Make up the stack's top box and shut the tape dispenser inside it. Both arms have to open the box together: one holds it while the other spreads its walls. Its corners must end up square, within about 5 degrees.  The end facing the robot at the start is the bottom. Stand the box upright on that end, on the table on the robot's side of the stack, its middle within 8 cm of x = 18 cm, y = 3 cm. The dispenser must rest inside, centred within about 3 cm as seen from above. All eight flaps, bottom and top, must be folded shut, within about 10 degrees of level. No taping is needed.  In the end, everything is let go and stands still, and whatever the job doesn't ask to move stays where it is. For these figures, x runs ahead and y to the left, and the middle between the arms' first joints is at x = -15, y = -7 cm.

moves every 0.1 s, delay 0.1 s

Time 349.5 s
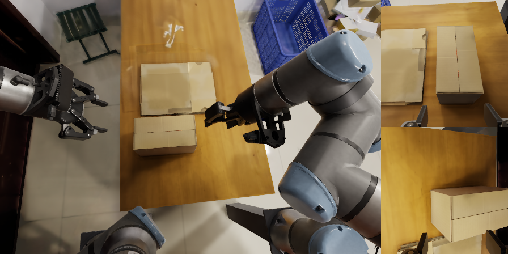C572 R524629292458591496410458493070 L450628295557582504508500400070

R501497500 L498499500
R500498500
hold
hold
hold
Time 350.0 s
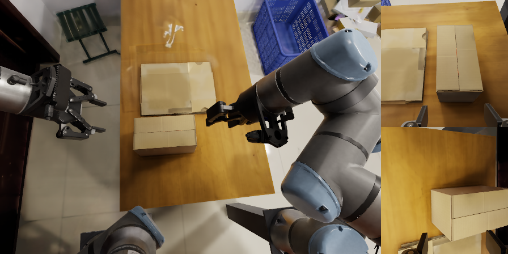C572 R524629292458591497410457493070 L450628295557582504508500400070

hold
hold
hold
hold
hold
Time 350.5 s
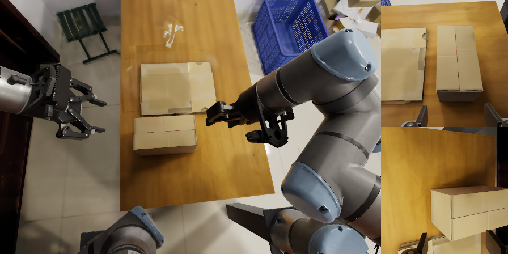C572 R524629292458590497410457493070 L450628295557582504508500400070

hold
hold
hold
hold
hold
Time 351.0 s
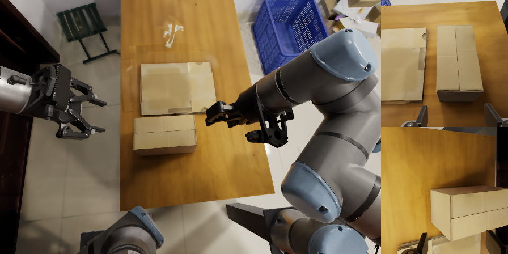C572 R524628292457590497410457493070 L450628295557582504508500400070

done
